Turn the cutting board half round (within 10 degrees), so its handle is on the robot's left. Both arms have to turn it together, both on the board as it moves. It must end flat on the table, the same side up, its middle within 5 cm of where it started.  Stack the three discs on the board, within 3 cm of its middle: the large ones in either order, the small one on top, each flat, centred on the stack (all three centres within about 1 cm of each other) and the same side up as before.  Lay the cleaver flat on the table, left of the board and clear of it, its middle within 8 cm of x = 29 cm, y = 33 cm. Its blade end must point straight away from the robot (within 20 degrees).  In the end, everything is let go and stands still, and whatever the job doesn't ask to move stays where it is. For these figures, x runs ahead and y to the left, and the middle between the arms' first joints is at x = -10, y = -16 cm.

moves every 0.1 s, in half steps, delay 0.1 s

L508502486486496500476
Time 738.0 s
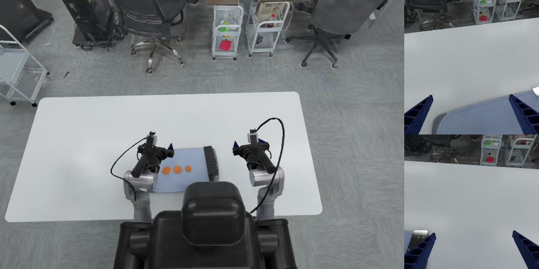C566 R554768362485556582598500518104e567766256 L449770359513556582599499485104e438767254

L515502470470490499476
L527492467467490499487e481482577
L528492469469490500500e471476578
L522498469469492503500
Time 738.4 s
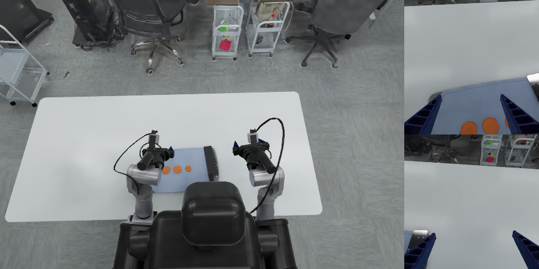C566 R554768362485556582598500518104e567766256 L452771352507574567600496494080e431761266

L525502469467492499500
L514512457460490506500e326334609
L514514455458486506500e396342606
L515512462460486506500e458374588
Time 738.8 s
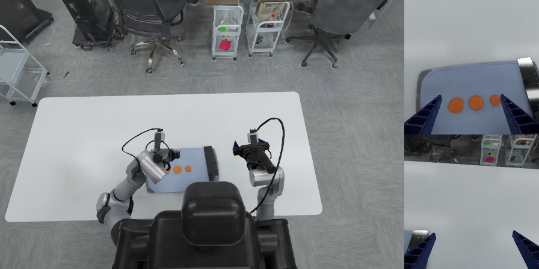C566 R554768362485556582598500518104e567766256 L459772344505588548600493502080e411743283

L524508470466490506500
L537512471469492503500
L541516470469490500500
L546522470477492500500
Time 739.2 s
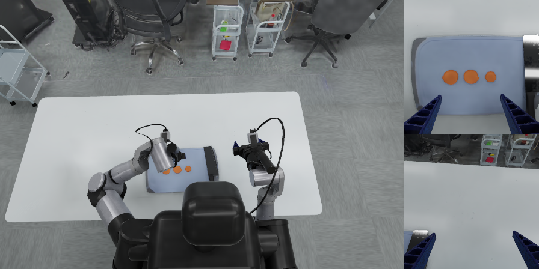C566 R554768362485556582598500518104e567766256 L466774337501597525599496511080e410728296

L551526474487496502500e533486529
L555530473489498500500e534492525
L555532478492498500500
L558534481492498500500
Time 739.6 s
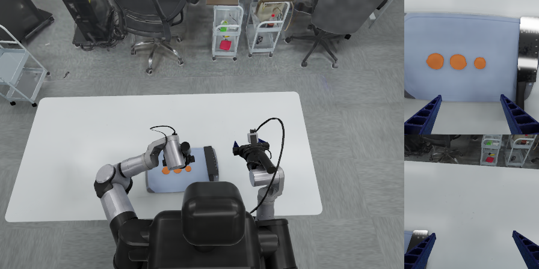C566 R554768362485556582598500518104e567766256 L476780332500599517599497515080e418726302

L556534483492500500500e541496521
L555534484492498500500e537486522
L554534485493498501500
L556534483493498501500
